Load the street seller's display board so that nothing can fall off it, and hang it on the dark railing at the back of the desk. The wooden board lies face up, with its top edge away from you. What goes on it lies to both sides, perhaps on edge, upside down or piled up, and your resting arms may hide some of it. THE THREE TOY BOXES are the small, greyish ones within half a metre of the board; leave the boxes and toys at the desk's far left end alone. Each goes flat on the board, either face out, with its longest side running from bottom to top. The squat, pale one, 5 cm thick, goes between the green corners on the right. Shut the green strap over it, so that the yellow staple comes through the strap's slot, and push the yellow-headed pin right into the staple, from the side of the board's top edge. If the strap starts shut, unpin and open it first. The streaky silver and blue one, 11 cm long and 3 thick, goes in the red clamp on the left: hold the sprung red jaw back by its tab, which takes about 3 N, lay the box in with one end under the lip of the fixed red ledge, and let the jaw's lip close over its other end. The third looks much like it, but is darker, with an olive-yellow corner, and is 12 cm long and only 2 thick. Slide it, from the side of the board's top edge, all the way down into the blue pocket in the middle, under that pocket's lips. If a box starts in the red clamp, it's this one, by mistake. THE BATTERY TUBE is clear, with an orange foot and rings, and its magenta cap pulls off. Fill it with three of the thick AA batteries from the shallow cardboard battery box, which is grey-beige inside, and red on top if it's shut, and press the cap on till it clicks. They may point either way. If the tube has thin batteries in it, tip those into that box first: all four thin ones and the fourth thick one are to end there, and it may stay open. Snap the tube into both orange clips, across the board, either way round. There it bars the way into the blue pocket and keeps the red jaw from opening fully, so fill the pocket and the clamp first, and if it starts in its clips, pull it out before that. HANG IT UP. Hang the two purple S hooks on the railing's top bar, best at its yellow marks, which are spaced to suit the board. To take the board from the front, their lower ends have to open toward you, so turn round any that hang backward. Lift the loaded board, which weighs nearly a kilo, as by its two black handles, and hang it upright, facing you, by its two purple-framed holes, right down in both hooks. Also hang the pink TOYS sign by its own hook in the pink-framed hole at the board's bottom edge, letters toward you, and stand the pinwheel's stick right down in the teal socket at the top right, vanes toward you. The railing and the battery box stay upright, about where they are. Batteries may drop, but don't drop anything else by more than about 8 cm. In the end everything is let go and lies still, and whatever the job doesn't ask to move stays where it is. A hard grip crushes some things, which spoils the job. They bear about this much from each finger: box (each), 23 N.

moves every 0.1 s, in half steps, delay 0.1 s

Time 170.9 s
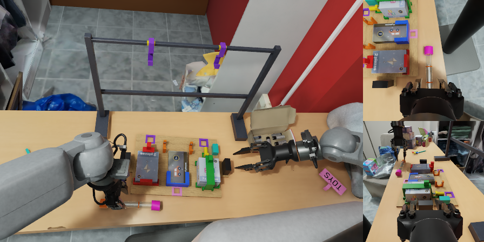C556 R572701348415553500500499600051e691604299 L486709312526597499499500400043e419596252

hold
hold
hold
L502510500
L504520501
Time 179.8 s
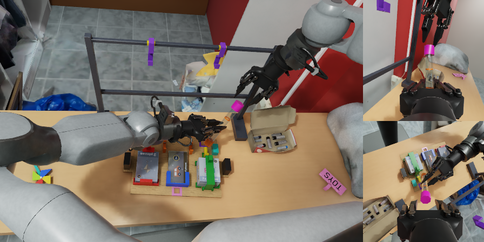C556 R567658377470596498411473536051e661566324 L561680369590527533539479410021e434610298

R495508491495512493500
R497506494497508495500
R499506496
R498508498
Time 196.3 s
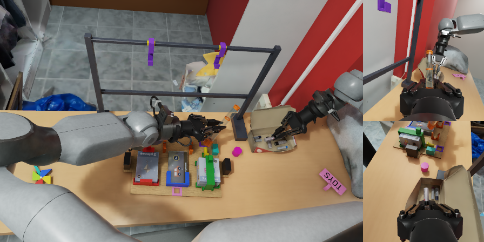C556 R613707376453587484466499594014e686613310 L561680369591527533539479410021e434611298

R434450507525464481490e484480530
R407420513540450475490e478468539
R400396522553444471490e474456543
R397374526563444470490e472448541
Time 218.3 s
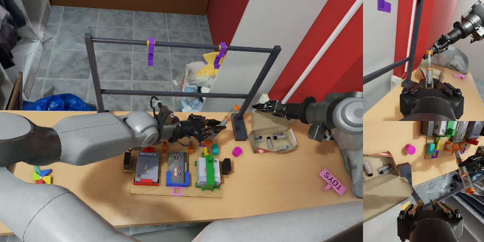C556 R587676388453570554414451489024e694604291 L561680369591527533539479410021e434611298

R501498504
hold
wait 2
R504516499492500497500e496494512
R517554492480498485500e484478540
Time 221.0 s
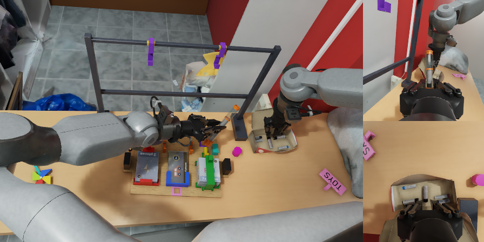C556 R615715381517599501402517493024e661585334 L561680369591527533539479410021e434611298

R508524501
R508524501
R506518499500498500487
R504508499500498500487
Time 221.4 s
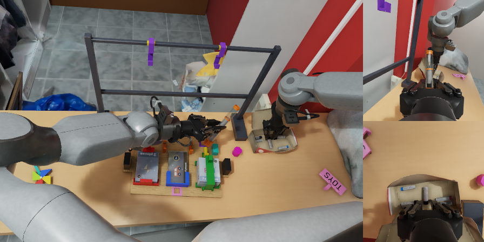C556 R616718381517599502402517492022e660586335 L561680369591527533539479410021e434611298

R502504498500500500487e494492503
R502502498500500500493e494492503
R502502498498500500494
R502502498498500500494
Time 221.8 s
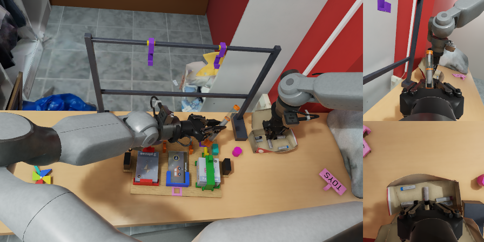C556 R616719381517599501402517491014e659585335 L561680369591527533539479410021e434611298

hold
R500490498
R498478498
R496480501
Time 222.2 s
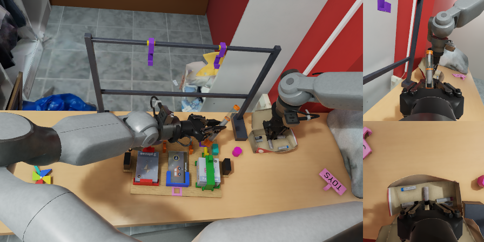C556 R616718381517598501402517491014e659585335 L561680369591527533539479410021e434611298

R495476503
R494472501
R495478505
R495476505e492476497
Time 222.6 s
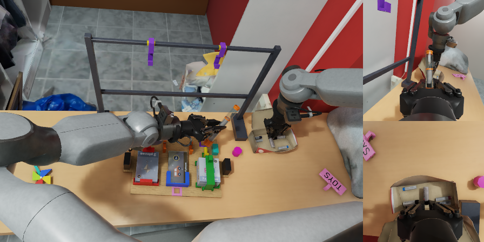C556 R616714381517598501402517491014e659582334 L561680369591527533539479410021e434611298

R494470501e493470495
R493474505
R493476505
R496472501
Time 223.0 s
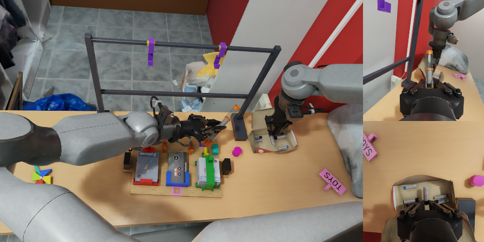C556 R615710381517599501402517492014e658579334 L561680369591527533539479410021e434611298

R495478503
R497488504
R498496502
R498496502
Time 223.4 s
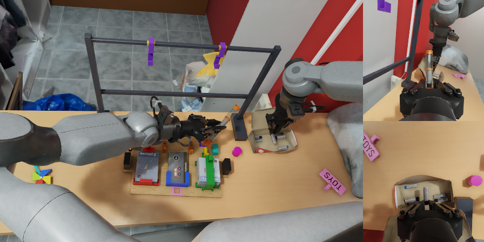C556 R614707381517599501402517491014e658577333 L561680369591527533539479410021e434611298

R498496502
R498496502
R500496502
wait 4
R500500502502500502490e509502495
R501500506507500509490e529506482
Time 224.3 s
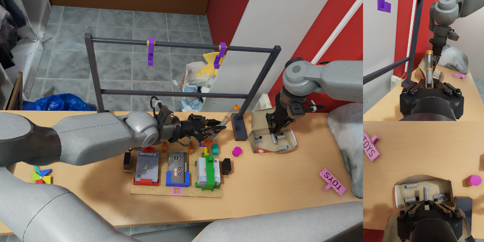C556 R614707381517599501402517491014e660578332 L561680369591527533539479410021e434611298

R501500508514500518490e556514461
R499496508516498527490e579526440
R493492505520496533490e594538422
R481482507525496538490e600548405
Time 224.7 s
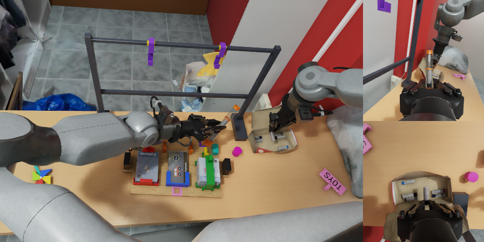C556 R613706383503599512401504489014e670581324 L561680369591527533539479410021e434611298

R467468503528494542490e596558394
R456456498530492543490e586568387
R452448493531492541490e572574387
R449442491529492538490e557572395
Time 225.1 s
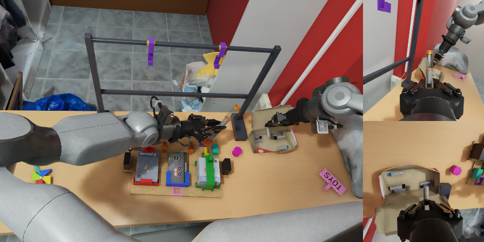C556 R604698385471589534405477478014e688593302 L561680369591527533539479410021e434611298

R455442492526492532490e541566409
R465452489521494523490e526554429
R479468493514496514490e514534456
R490486497505498507490e505516480
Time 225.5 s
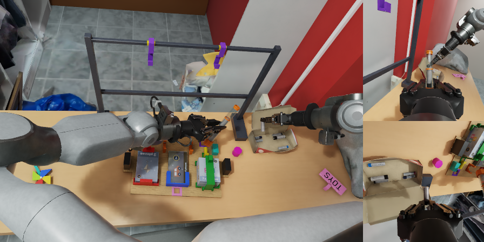C556 R597689383456578544411466470014e695603289 L561680369591527533539479410021e434611298

R498496500
hold
hold
hold
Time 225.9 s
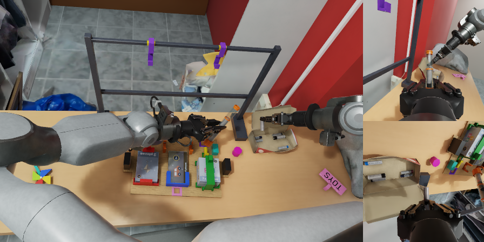C556 R596688383454577545412465469014e695605286 L561680369591527533539479410021e434611298

R499498504503502505490e503508490
R499486518512508516490e506526469
R494470527524512530490e510554441
R482458526535510541490e507582422
R451426521545506553490e497612417
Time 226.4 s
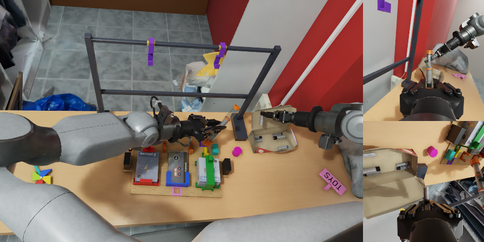C556 R594681389444558559418455466014e696615278 L561680369591527533539479410021e434611298

R425400504549500555490e482628427
R404388479551492556490e468632443
R396382461549486551490e459624462
R409398455539486542490e459602478
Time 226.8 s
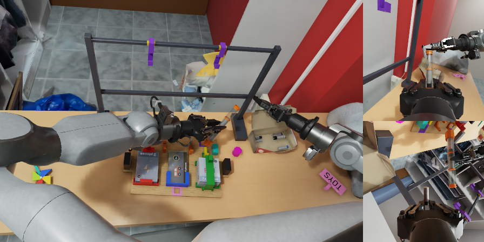C556 R576659386427508568440445442014e692636266 L561680369591527533539479410021e434611298

R440428467525492526490e471566490
R474468486511498512490e486528496
R492490497
hold
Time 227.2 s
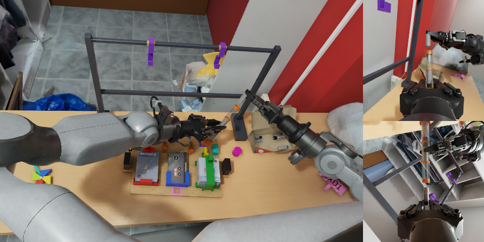C556 R569650382425493566448445435014e688646264 L561680369591527533539479410021e434611298

hold
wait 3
R499508494501498496490
R497514490501498492490
R499512494501498494490
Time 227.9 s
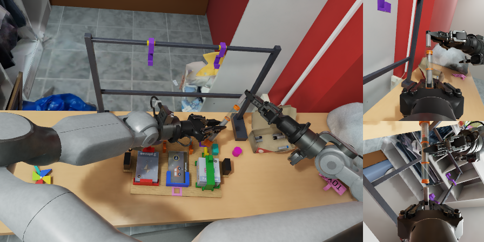C556 R569652381424494565448446434014e688647264 L561680369591527533539479410021e434611298

R501504496e492516487
Re490518486
R500504500
R495512495
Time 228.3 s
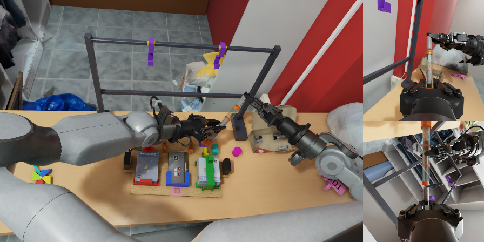C556 R568652380424494564448447433014e687648262 L561680369591527533539479410021e434611298

R495512495
R496512497e482528481
R495512495e479534477
R495510493
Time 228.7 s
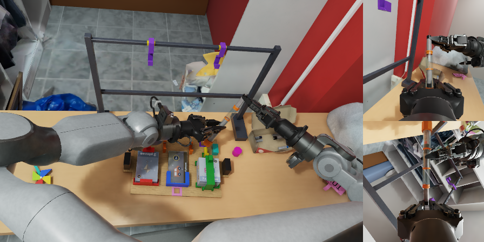C556 R567655379424495564447447433014e685651261 L560680369590527533539479410021e434611298

R499506496
R497508495
R495510495e480526481
R495510495e477532477
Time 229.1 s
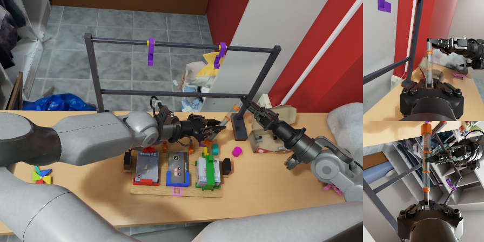C556 R566657378423495564447447433014e683654259 L561680369590527533539479410021e434611298

R500504498
R498504498
R499508496
R497510495e480522483
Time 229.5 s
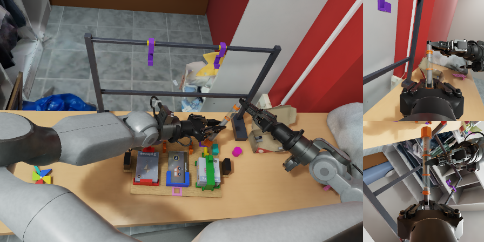C556 R566657378424494565447447433014e680658256 L561680369590527533539479410021e434611298

R495510495e477526479
R498506498
R498506498
R498504498
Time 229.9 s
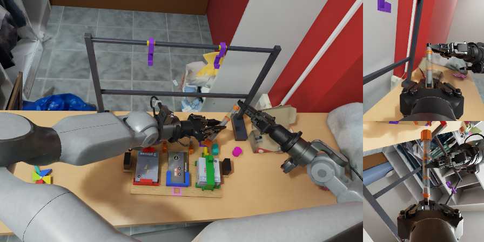C556 R565659377424494565448447433014e677661254 L561680369591527533539479410021e434611298

R500504498e491508491
Re491508491
hold
R502502500500502500514
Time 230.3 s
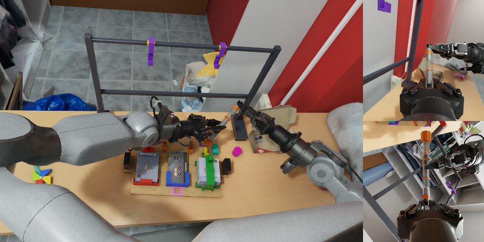C556 R565659377424494564448447433014e676662253 L561680369591527533539479410021e434611298

R500502500500500500512
R498502498498500500509
hold
hold
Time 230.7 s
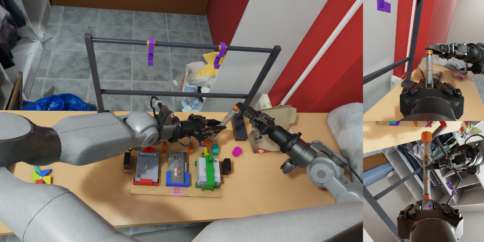C556 R565659377424495565447447434024e676662253 L561680369591527533539479410021e434611298

hold
hold
R505500497500500500526
R509500493500500500526
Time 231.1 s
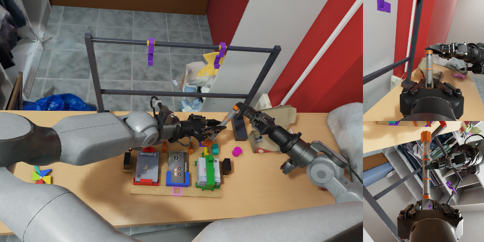C556 R566659377424495565447447434032e676662252 L561680369591527533539479410021e434611298

R511500491500500500518
R509500491500500498505
R507500493e492504483
R507500493e488508482
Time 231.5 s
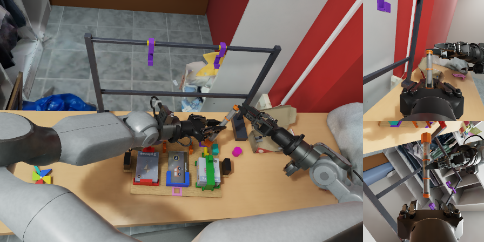C556 R567660376424495565447447434050e677661250 L561680369591527533539479410021e434611298

R509500495
R507502493
R507500493
R505500495
